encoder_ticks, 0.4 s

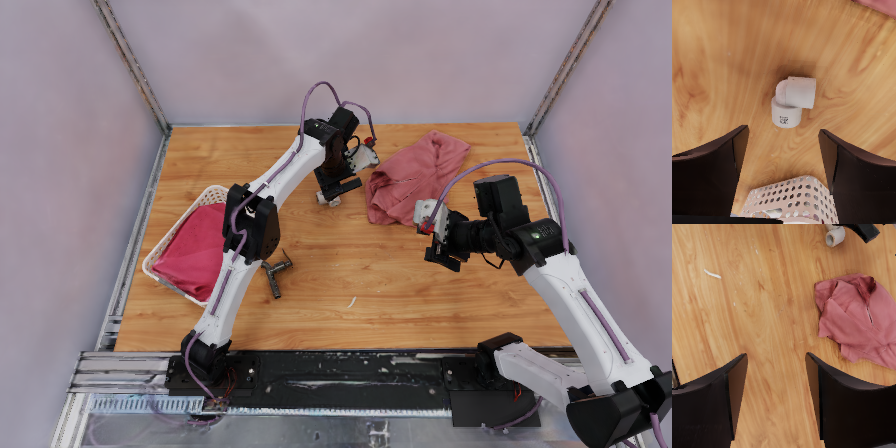R joints 19 57 60 -54 -31 -55, 213 -162 219, 33 67 -66, 94 -18 28, 57. L joints -32 142 137 -67 0 39, 464 57 79, 26 -15 -95, -92 -35 -19, 70. Camera -182 18 953, 52 1 -86, 1 -100 -1
2266,2694,2729,1432,1695,1420,57,1689,3661,3603,1285,2044,2497,70

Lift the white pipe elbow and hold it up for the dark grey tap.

2266,2694,2729,1432,1695,1420,57,1687,3658,3519,1368,2048,2507,70
